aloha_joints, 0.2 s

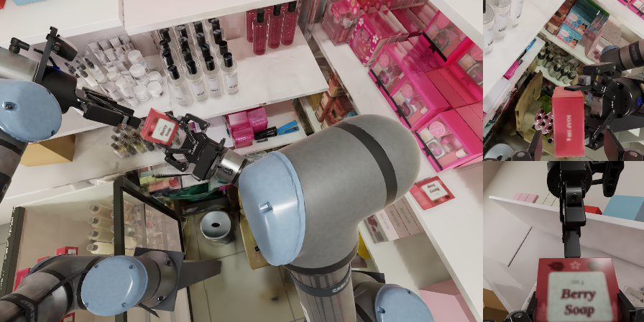R joints 121 -51 119 -266 -54 -21, 355 249 478, 36 90 25, 75 -44 50, 69. L joints 95 -114 115 -99 -129 39, 346 295 534, 15 -63 -76, -65 -64 40, 61. Camera 77 2 937, 41 8 -91, 10 -99 -5
[1.650, -1.990, 2.014, -1.722, -2.258, 0.689, 0.70, 2.116, -0.895, 2.077, -4.642, -0.946, -0.359, 0.79]

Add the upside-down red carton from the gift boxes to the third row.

[1.558, -1.994, 2.124, -1.901, -2.235, 0.567, 0.70, 2.115, -0.897, 2.077, -4.643, -0.946, -0.359, 0.33]
